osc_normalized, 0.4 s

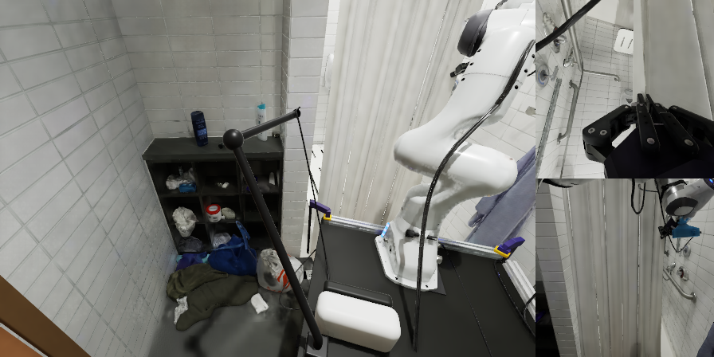R 763 -198 857, 64 46 -62, -59 81 -1, 7. Camera -629 279 1121, 78 24 -58, 29 -96 0

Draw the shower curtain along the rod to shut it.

[0.003, -0.001, 0.000, 0.000, 0.000, 0.000, 1.00]
